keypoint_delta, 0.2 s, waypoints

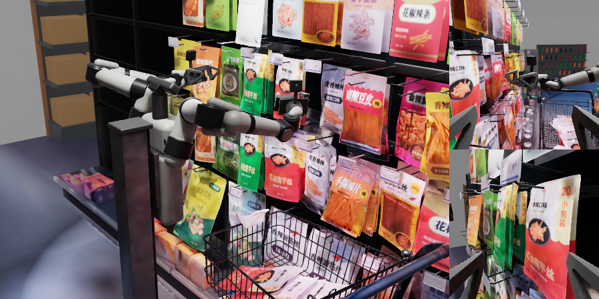R 237 460 1856, -10 -28 95, 100 -1 10, 78. L -60 423 2081, 70 -29 -66, -68 1 -73, 89. Base. Camera 1768, 0 34 94, 100 0 0

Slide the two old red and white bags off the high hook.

R535517530501509499481508504 L500500500503500503497500496 B500500500
